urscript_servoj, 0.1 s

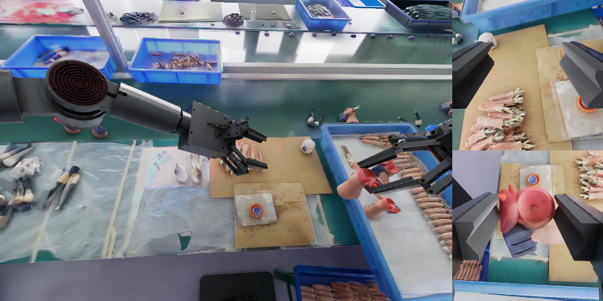R joints -50 50 94 -110 96 114 -29, 338 -196 241, -5 63 -78, 100 4 -3, 44. L joints -5 54 25 -84 23 -25 -95, 426 3 197, 5 -81 -58, -98 9 -20, 57. Camera 205 115 563, 53 -6 -85, -5 -100 4
servoj([-0.8686, 0.8672, 1.6363, -1.9167, 1.6681, 1.9978, -0.5143]) # right
rq_move(119) # right
servoj([-0.0949, 0.9404, 0.4300, -1.4703, 0.3996, -0.4281, -1.6527]) # left
rq_move(80) # left

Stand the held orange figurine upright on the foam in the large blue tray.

servoj([-0.9484, 0.7385, 1.7786, -1.9029, 1.8853, 2.0746, -0.5994]) # right
rq_move(255) # right
rq_move(75) # left
